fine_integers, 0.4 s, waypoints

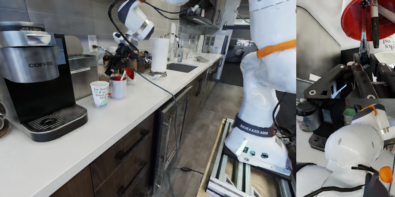R 664 127 148, 21 61 -76, -95 32 0, 22. Camera 80 629 342, 50 -77 -41, -82 -56 6
66419,12680,14840,-14646,20519,5406,2151

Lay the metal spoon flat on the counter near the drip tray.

68412,15820,28475,-14706,20498,5425,55
